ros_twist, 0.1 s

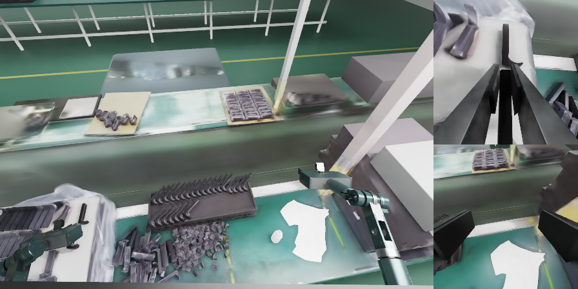R 606 -401 269, 76 2 -65, 1 -100 -1, 80. L 404 579 147, 64 9 -77, 22 -97 7, 12. Base. Camera 109 2 1003, 66 0 -75, 1 -100 1

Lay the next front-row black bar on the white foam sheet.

right_twist: {linear: {x: 0.000, y: 0.000, z: 0.000}, angular: {x: 0.00, y: 0.00, z: 0.00}}
right_gripper: {position: 0.080}
left_twist: {linear: {x: -0.014, y: 0.000, z: -0.063}, angular: {x: 0.00, y: 0.00, z: 0.00}}
left_gripper: {position: 0.000}
cmd_vel: {linear: {x: 0.000, y: 0.000}, angular: {z: 0.00}}
